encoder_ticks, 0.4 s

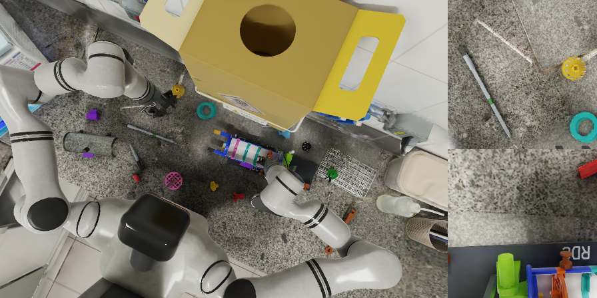R joints 55 61 -127 -117 -104 -82 68, 326 -201 86, 25 2 -97, -8 100 0, 14. L joints -73 -63 113 91 83 103 -309, 335 152 190, 9 -9 -99, 91 -39 12, 22. Camera 216 -84 933, 10 4 -99, 41 -91 0
2669,2739,603,715,863,1113,2823,14,1219,1335,3336,3083,2989,3219,-1465,22

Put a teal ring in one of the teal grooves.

2701,2678,662,688,953,1076,2831,14,1408,1333,3278,3071,2984,3093,-1418,22
